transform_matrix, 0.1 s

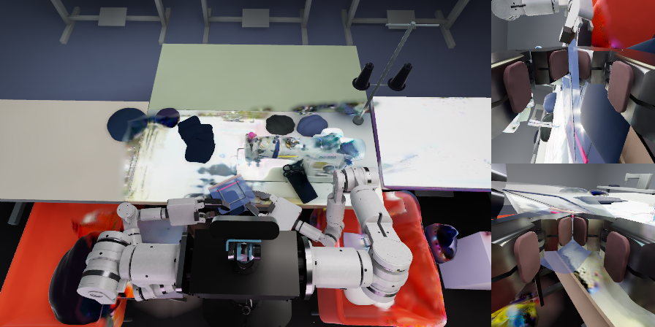R 397 16 20, 52 84 -13, 85 -53 0, 17. L 315 85 61, 13 -99 -8, -31 4 -95, 13. Camera -129 -10 1393, 46 2 -89, 2 -100 -1
right matrix: 0.070 0.850 0.523 0.397 0.110 -0.527 0.843 0.016 0.991 -0.001 -0.130 0.020; gripper: 0.017
left matrix: -0.942 -0.312 0.125 0.315 -0.145 0.041 -0.989 0.085 0.303 -0.949 -0.083 0.061; gripper: 0.013

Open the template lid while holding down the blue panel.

right matrix: 0.069 0.850 0.523 0.397 0.111 -0.527 0.842 0.017 0.991 0.000 -0.131 0.020
left matrix: -0.942 -0.314 0.121 0.313 -0.142 0.042 -0.989 0.083 0.306 -0.948 -0.084 0.062
